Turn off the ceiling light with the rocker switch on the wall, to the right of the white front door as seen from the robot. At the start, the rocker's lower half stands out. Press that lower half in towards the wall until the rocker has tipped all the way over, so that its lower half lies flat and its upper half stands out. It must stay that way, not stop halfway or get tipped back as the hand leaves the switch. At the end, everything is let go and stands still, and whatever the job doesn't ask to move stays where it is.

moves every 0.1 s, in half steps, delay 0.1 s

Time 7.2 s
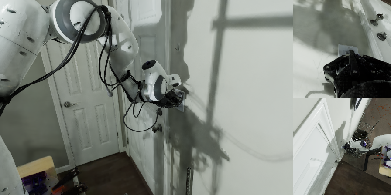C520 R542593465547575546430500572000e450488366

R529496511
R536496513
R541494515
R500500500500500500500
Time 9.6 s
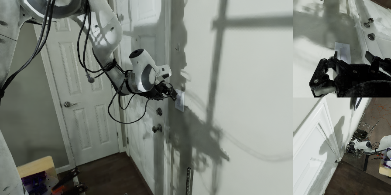C520 R529580458547576546430500571088e439474360

R496498499
hold
R499504504
R500504506
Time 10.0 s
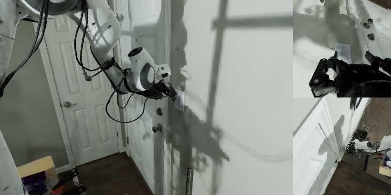C520 R528580457546576545430500572088e438473359

R502502506
R503502503
R505502502
R505502502
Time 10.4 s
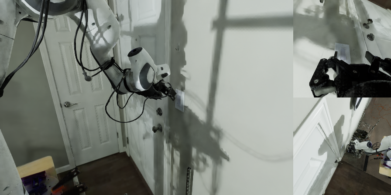C520 R528580457546576546430500572088e438473359

R505502502
R505502502
R505502502
R505502502
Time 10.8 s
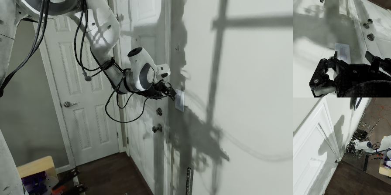C520 R528580457546576546430500571088e438473359

R505502502
R505502502
R505502502
R505500502
R505498502
R503498503
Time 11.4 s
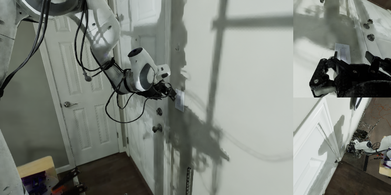C520 R528580457546576545430500571088e438473359

hold
hold
hold
hold
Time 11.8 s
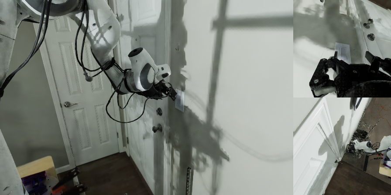C520 R528580458546576546430500571088e438474359

hold
hold
hold
hold
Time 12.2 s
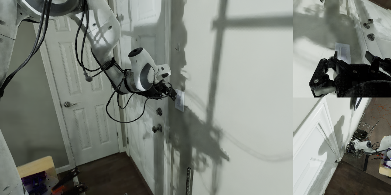C520 R528580458546576546430500571088e438474359

hold
hold
hold
hold
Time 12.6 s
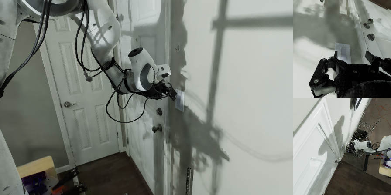C520 R528580458546576545430500571088e438474359

hold
hold
hold
hold
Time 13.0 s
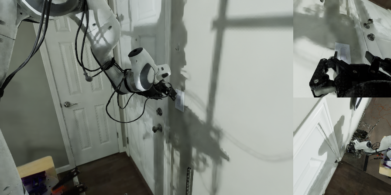C520 R528580458546576545430500571088e438474359

done
